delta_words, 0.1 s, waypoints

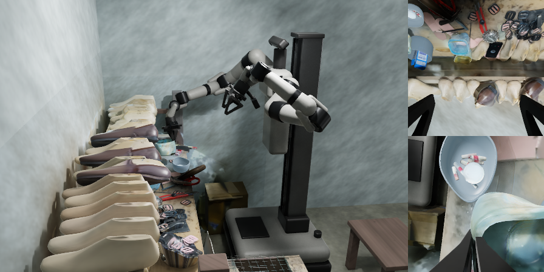R -156 733 1915, 16 95 -28, -96 8 -27, 3. L 91 452 1574, -57 82 -2, 7 2 -100, 89. Camera 859, 0 34 94, 100 0 0

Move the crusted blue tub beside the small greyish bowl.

R left 5 down 7 away 11 tipleft 1 close 3
